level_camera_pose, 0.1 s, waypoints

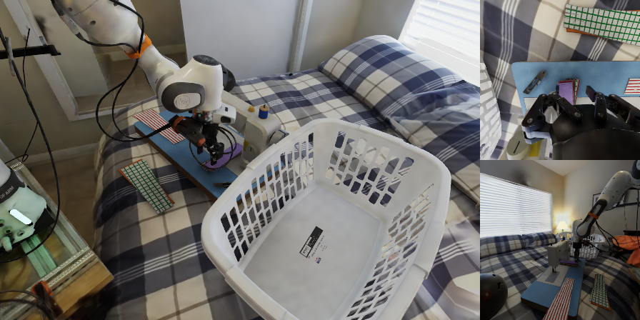R -104 613 637, -7 100 -2, -71 -4 70, 66. Camera 732, 1 70 71, 100 -2 0
R474653409493600498429496570066

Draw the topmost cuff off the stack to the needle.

R478657408492600498424496565066
